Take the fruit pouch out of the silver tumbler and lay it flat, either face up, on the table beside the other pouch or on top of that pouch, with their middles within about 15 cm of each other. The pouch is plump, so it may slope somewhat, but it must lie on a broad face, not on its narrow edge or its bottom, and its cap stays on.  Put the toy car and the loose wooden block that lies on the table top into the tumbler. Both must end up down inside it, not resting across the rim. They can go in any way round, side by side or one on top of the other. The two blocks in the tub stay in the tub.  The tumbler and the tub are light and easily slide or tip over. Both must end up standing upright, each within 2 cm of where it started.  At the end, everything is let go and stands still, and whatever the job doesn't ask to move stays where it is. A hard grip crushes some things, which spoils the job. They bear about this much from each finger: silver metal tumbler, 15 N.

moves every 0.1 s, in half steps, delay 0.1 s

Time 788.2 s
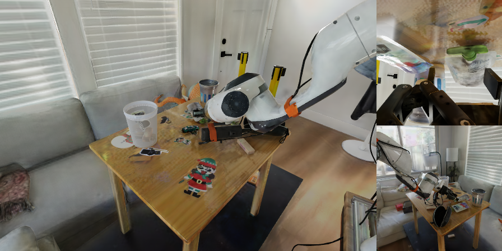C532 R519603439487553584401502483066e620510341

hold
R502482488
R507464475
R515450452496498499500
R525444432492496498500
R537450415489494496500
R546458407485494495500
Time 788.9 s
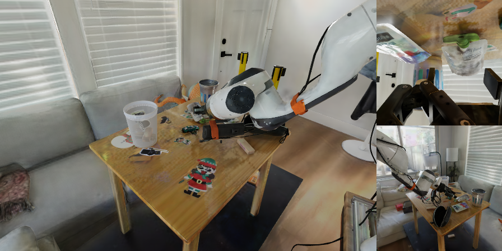C532 R519598435485552584402500482066e623508339

R551468404485492495500
R556480401483492495500
R558490399483490495500
R558496401480490496500
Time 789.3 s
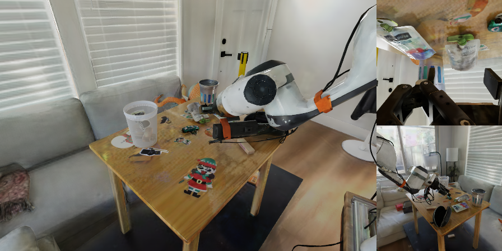C532 R524591423482557580402499479066e634504332

R558504401480490496500
R557510403480488498500
R557516405480488498500
R559524407478488500500
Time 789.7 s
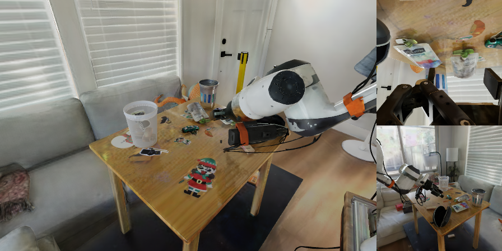C532 R533591408480562576403498475066e647501326

R560528410478486500500
R557528417480486500500
R543520437484488501500
R537516446485492501500
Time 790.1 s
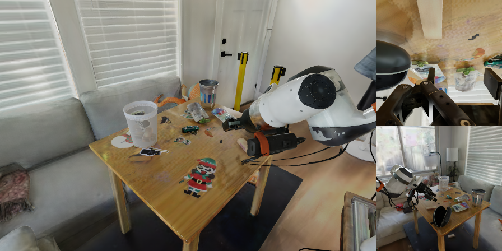C532 R542596397477568570404497471066e658501321

R529514453487494502500
R525514456490494500500
R518512459490494500500
R513510464490494500500
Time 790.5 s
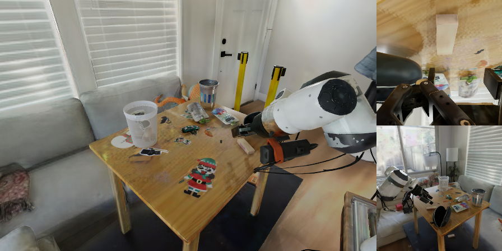C532 R548598392476569568405497470066e664502319

R508506467489494502500
R506506471491494502500
R505504473491496502500
R503504472492496500500
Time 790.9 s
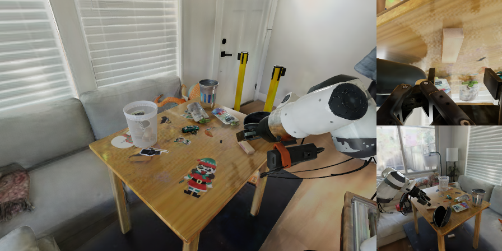C532 R551600389476570567405496469066e668503317

R501502476491496502500
R498500479491496502500
R496500481491496502500
R491498484491496502500
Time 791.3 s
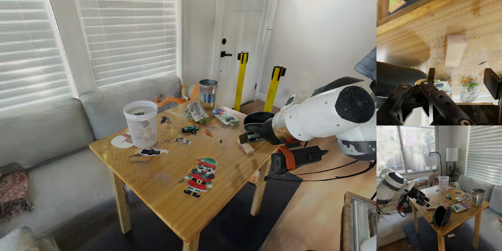C532 R553600387475570567405496469066e670503317

R489498484491496502500
R489498486492496500500
R487498485492496500500
R488498489494496501500
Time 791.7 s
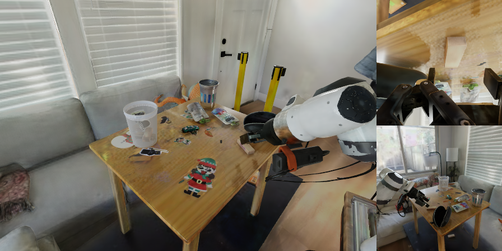C532 R553600386475571566405496469066e670503316

R491498496
R494498501
R497498506
R497498506
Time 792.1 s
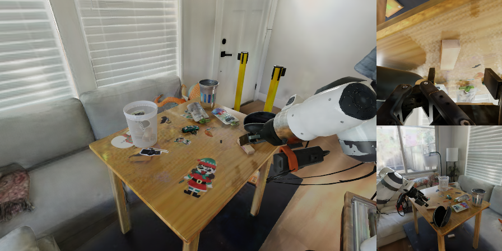C532 R552600384474572564406495467066e671504316

R497498504
hold
hold
hold
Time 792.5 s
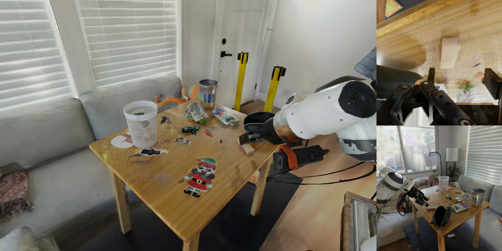C532 R552600385474572564406494467066e671504317

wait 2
R501518504497502495500
R505532505495502493500
R505542507494504489500
R505540507494502491500
R501536504496502491500
R501530504497502493500
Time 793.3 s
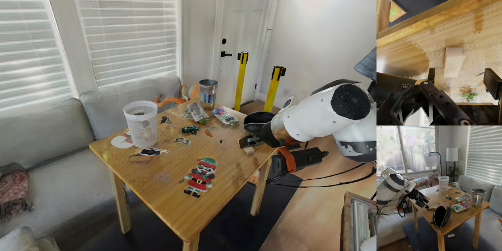C532 R553604385477575562405497468066e668503318

R499528504497502493500
R500526502497502495500
R499524504
R500522502
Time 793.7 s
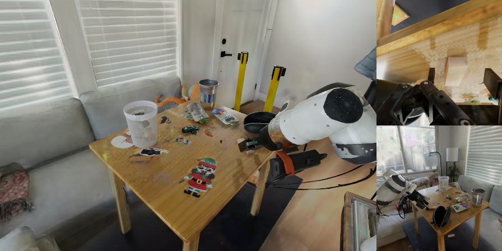C532 R553608385479576562405499469066e666502319

R500520502
R500516502
R499512504
R499508504500502500460
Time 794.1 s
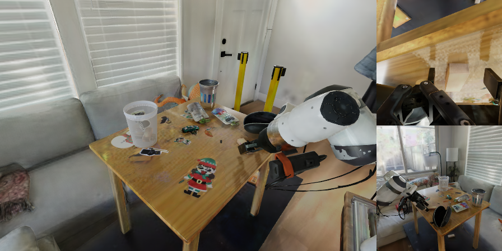C532 R553610385480577561405500468066e664502320

R499506504500502500460
R499506506500502502460
R499504506500502502460
R499504506500502502460
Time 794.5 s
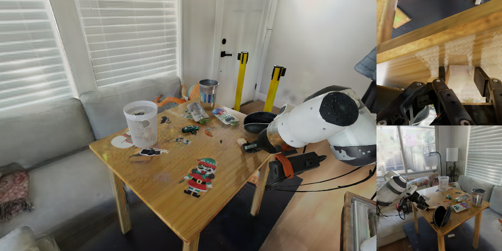C532 R553610385480577561405500468038e664502320

R501504504502502500467
R502504502502502500474
R502504502502500500475
R502504500502500498475
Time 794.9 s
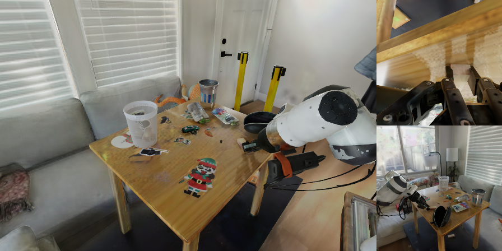C532 R553610386480577561405499469025e663502320

R502504500
R502504500
R502504498
R502504498
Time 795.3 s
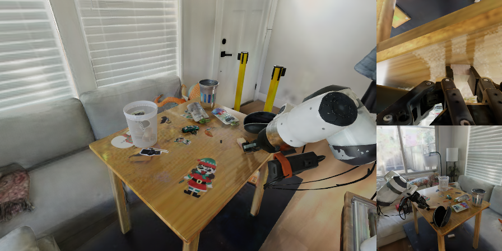C532 R553610386480576561405500469025e663502320

R502504498
R502504498
R502504498
R502504498
R502504498
R502504498
R502504498
R502504498
R502504498
R502504498
R502504498
R502504498
R502504498
R493480497498502500490
R483456495
R466434497488514508490
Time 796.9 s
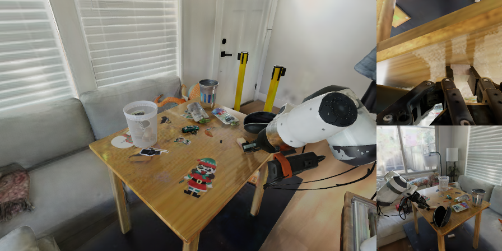C532 R553610386480576561405500470025e663502320

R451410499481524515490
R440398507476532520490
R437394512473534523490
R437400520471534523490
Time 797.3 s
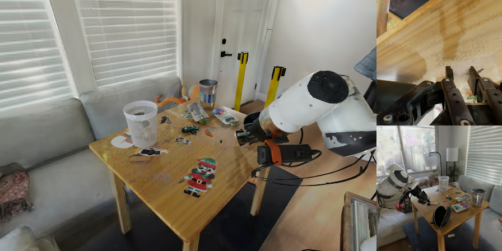C532 R547601387482580558402490483025e662502320

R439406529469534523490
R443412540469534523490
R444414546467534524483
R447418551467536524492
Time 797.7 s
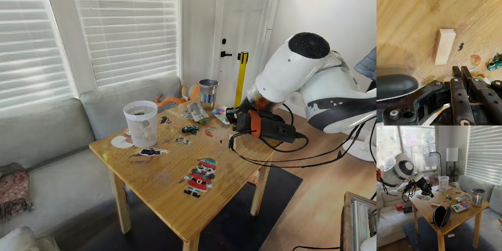C532 R540592391482584551403478502008e659501322

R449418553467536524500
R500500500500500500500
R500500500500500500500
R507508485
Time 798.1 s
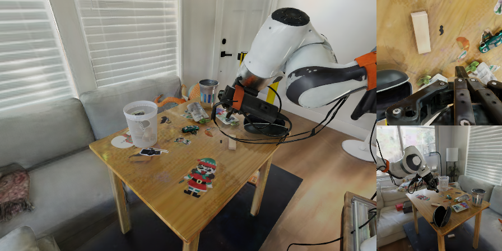C532 R535586399482588545407471521000e654501325

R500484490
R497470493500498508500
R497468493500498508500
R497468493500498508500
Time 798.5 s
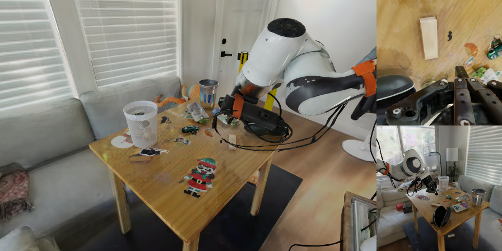C532 R536589398484588545406473521000e653501325

R501484482511498496540
R510498471521500486540
R512506470522502482540
R514520468523502478540
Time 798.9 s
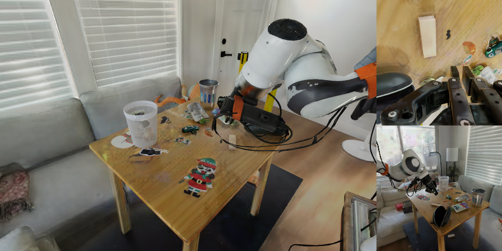C532 R536588397486586549405474518017e652501325

R514524478520504479540
R515526487518504479535
R512522490516504481526
R511516494513502484517
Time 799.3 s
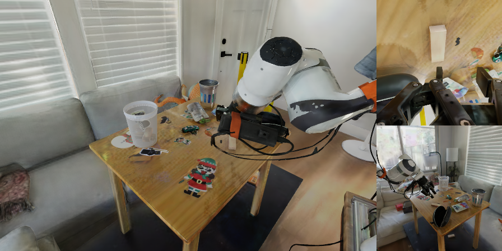C532 R537593393494582557403481517053e650501324

R509510498513502486508
R506508499513502486500
R506508499515504487500
R504508499513504486500
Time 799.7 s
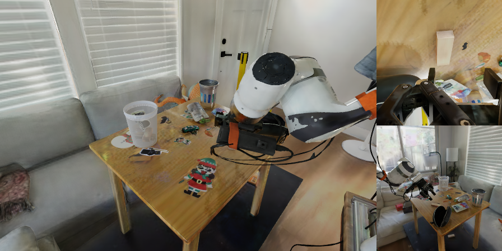C532 R538595392499579561402486516066e647501324

R502502500510502490500
R500496502507502493500
R497490504505502495500
R499486504
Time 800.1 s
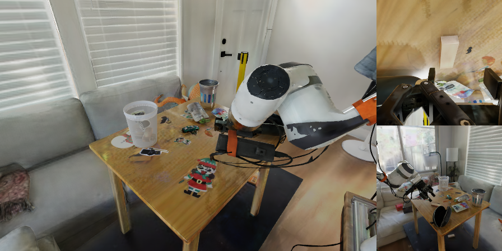C532 R539598391502576565402489517066e644501324

R498486502
R498488502
R498490502
R498494500
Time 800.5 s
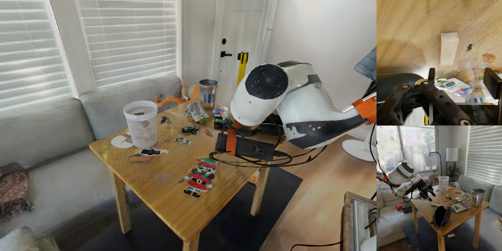C532 R539597392504575566402490517066e644501324

hold
hold
hold
hold
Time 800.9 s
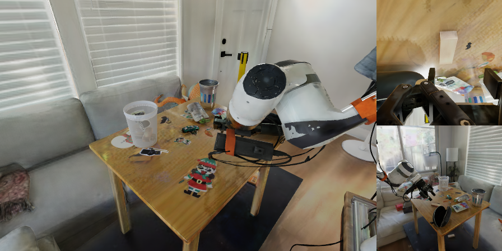C532 R538597392505575566402491518066e643502324

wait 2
R504522503497500495500
R507540505496500491500
R507550507496500489500
R507554507494500489500
R506548509494500489500
R504538509496500491500
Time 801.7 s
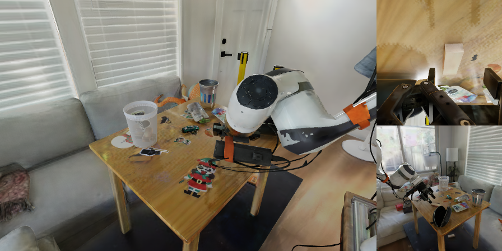C532 R539603392508576565402496518066e640502326

R504528509495500493500
R502520509497500495500
R502518509
R504518509
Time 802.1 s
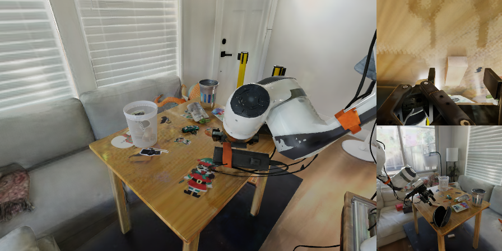C532 R540608392511576564402499518066e636503327

R504518509
R504516509
R503514507
R503510507
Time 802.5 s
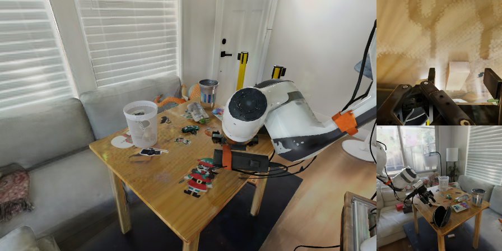C532 R540610392512576564402501518066e635503327

R503508507
R501506506
R501506506497500504460
R501506506497500504460
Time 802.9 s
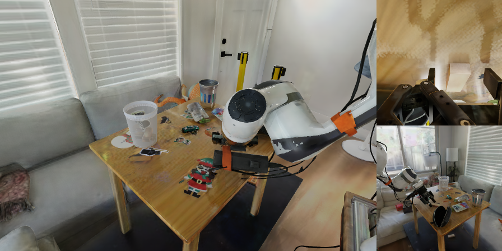C532 R540610392513576564402501518064e635503327

R499506504497500504460
R500504500498500502460
R500504498500500502460
R501504496500500500467
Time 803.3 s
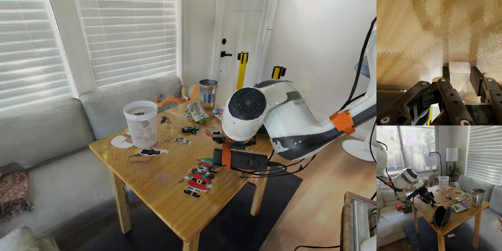C532 R540610393512576563402500518029e635503328

R505504497500500500474
R505504497500500500475
R505504497500500500475
R505504497
R505504497
R505504497
R505504497
R505504497
R505504497
R505504497
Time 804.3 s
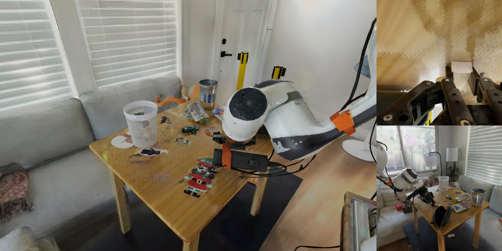C532 R540610393511576564402500518025e635503328

R505504497
R505504497
R503504496
R503504496
R503504496
R503504496
R503504496
R503504496
R503504496
R503504496
R502478498496504501490
R500450500495508505490
R495422507489520514490
R489394516483530523490
R480376529480538529490
R476370538478540530490
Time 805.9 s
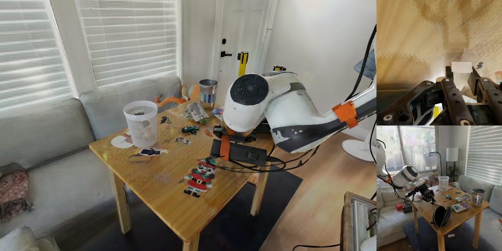C532 R539605394510580559404493527025e638502327

R473376546476540530490
R470384549474540528490
R469394555474538528490
R466400559474538528490
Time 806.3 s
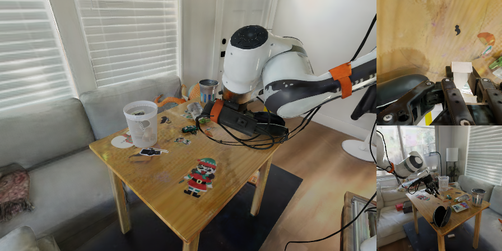C532 R537590401507587549414480548025e641502327

R463408566474538528490
R460416570474538530490
R457424575474538530490
R457430577474540530490
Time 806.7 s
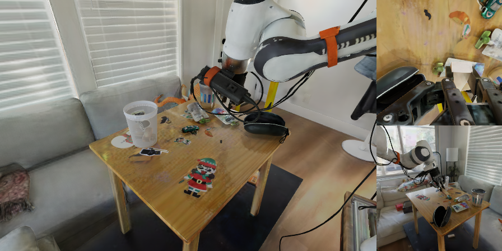C532 R535578411500592539429473565025e640502330

R456434579476540530490
R456436579476540530490
R456440579476538530490
R456442579476538530490
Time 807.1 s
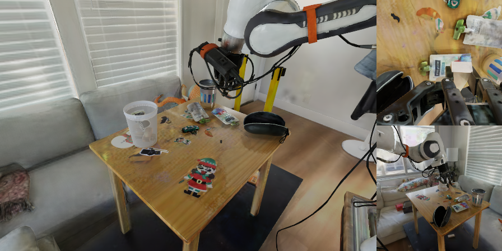C532 R532571423492595530449470581025e636504334

R456446581476536532490
R455448583477536532490
R455450585477536532490
R455452587479536535490
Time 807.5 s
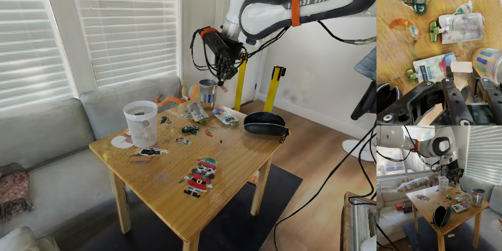C532 R530567436482595524472472592025e631506340

R452456589479536537490
R452458591481534537490
R451460594481534537490
R451462594483534537490
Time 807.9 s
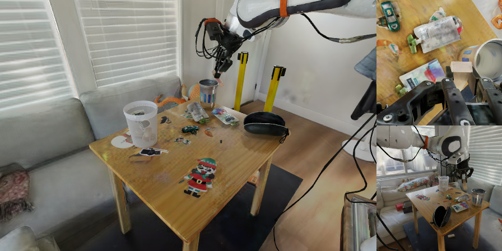C532 R528564449471594519495479598025e627509346

R451464596482534539490
R451468596484534540490
R453474595485528536490
R454478593488524530490
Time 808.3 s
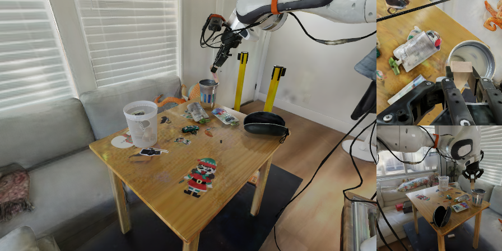C532 R527563463458589519518488598025e624513353

R455492573492514521490
R455502552495506513490
R456528528495500507490
R457546512495496505490
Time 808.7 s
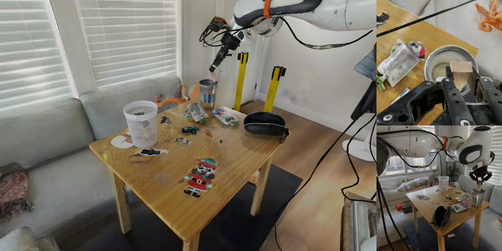C532 R527567474454587519528494596025e620517360

R461554503493496503490
R465534499495494503490
R468528496497494504490
R471520494497494506490
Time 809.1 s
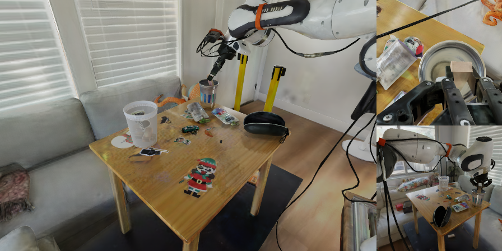C532 R526578476456588517529497596025e618521363

R471516492497494506490
R471512490497492506490
R473506493499492506490
R471502492499492506490
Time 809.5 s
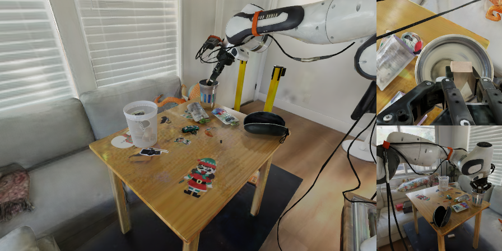C532 R526584476457589515530498595025e616522364

R471498492501492506490
R471496492500492508490
R471496490498492508490
R471492490498490508490
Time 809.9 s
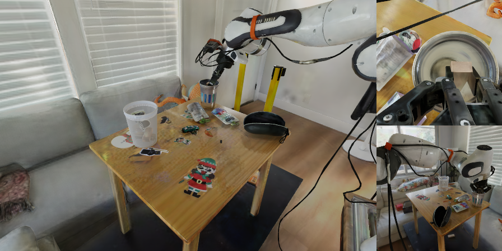C532 R526587477458590515530498595025e616523364

R471488490501490506490
R471486490501490506490
R469484490501490506490
R469482490501490506490
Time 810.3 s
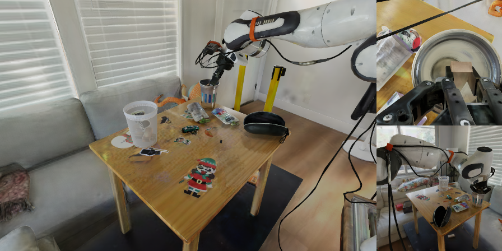C532 R526589476458590514531499595025e616523365

R469482490501490506490
R469482490501490506490
R469482490501490506514
R469482490501490506512
R471482492501490506512
R476484495501494504505
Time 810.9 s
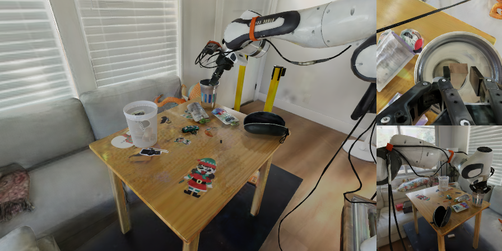C532 R525589476457589514529499596032e616523365

R486488499
R494494501
hold
hold
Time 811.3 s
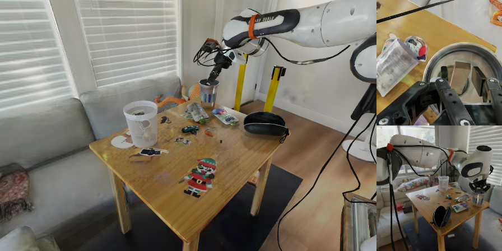C532 R522587475455588514527499596037e615523365

R504502499
R504502499
R504500499
R506500501
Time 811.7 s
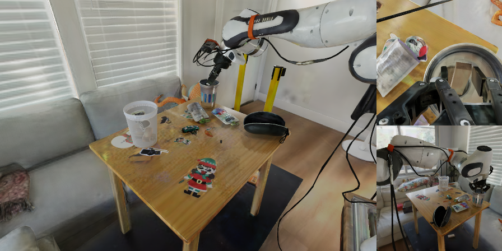C532 R522587475455588513526499596037e615524365

R506500501
R504498501
hold
hold
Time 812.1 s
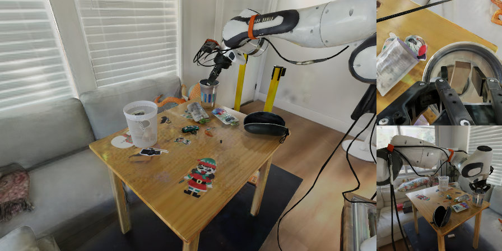C532 R522587475455588513526499596037e615524365

hold
R504472499
R507444497
R510422492
R511410486
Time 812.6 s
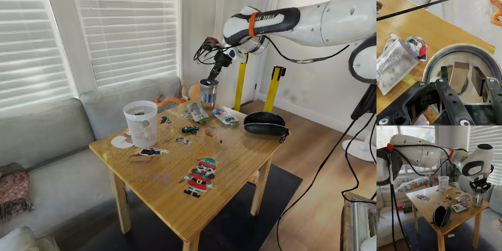C532 R522584476455588513526499597037e615524365

R503426462
R497444440
R490472417500492502500
R485492399501482504500
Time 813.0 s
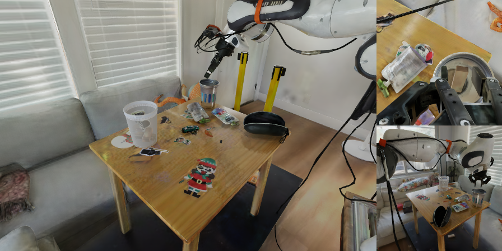C532 R522573473453587512525500597037e617522363

R489504390503474507500
R487512389504468511506
R487518389505466515506
R486528391505464517508
